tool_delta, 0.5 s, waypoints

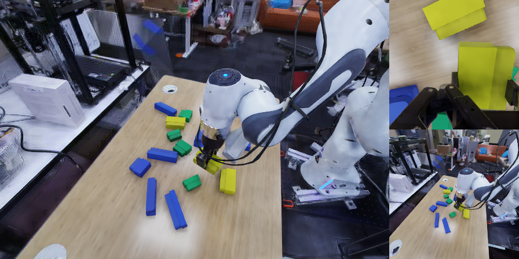R 76 563 391, -1 100 2, -58 1 -82, 55. Camera 686, 3 72 69, 100 -5 0

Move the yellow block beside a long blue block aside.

R490382530499501472460
